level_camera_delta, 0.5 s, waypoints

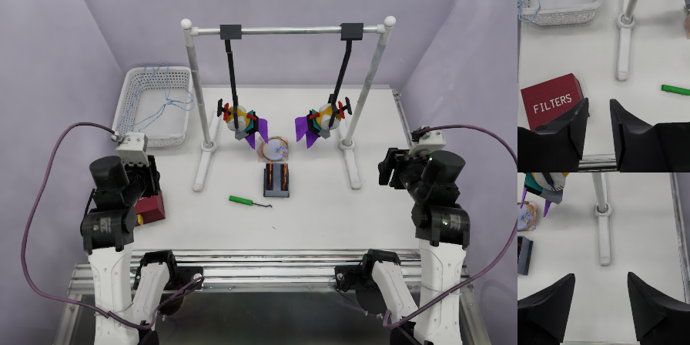R 346 660 402, -2 42 91, 100 0 2, 57. L -276 679 385, 4 49 87, 100 -2 -3, 25. Camera 956, 0 87 50, 100 0 0

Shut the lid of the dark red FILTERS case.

R500500500500500499499 L493484509508494502501
